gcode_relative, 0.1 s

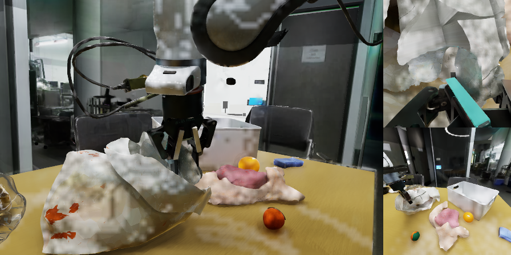R 445 122 136, 11 -22 -97, -31 -93 18, 43. Camera 84 489 294, 68 -72 -15, -72 -69 5

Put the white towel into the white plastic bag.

G91 G1 X1.3 Y2.5 Z-8.4 A-0.3 B0.9 C0.0 S4.4
